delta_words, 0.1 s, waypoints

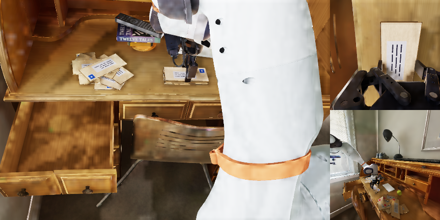R 158 689 763, 1 100 0, -10 0 99, 69. Camera 713, 9 76 64, 99 -11 0

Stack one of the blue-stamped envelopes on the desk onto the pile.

R left 1 down 5 tipaway 0 open 18
